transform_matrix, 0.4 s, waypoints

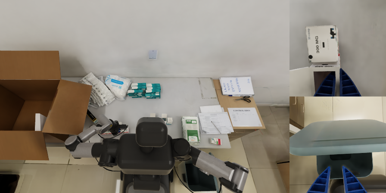R -56 -520 85, 0 -41 -91, -100 -1 0, 20. L 236 251 80, 2 -24 -97, -100 -7 0, 5. Camera -138 -5 1429, 48 1 -88, 1 -100 -1
right matrix: 0.007 -1.000 -0.002 -0.056 -0.913 -0.006 -0.408 -0.520 0.408 0.005 -0.913 0.085; gripper: 0.020
left matrix: 0.065 -0.998 0.017 0.236 -0.967 -0.067 -0.244 0.251 0.245 0.000 -0.970 0.080; gripper: 0.005

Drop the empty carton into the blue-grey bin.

right matrix: 0.008 -1.000 -0.002 -0.057 -0.914 -0.006 -0.407 -0.520 0.407 0.005 -0.914 0.085
left matrix: 0.068 -0.997 0.020 0.237 -0.968 -0.071 -0.239 0.251 0.240 -0.003 -0.971 0.159; gripper: 0.001
